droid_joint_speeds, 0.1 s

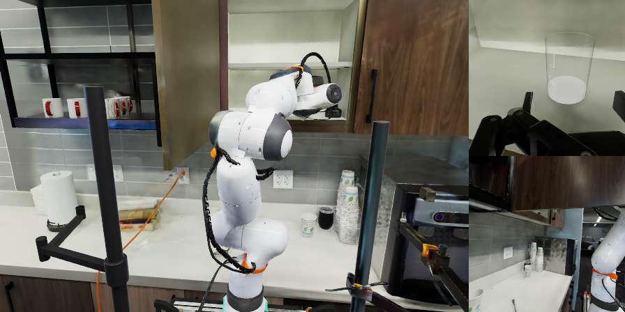R joints -12 -27 -14 -118 69 136 99, 559 -179 723, 93 31 -20, 31 -95 -2, 88. Camera -768 -43 827, 96 10 -26, 10 -99 0

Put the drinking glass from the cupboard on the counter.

[0.03, 0.10, 0.02, 0.08, 0.01, 0.04, -0.01, 0.00]
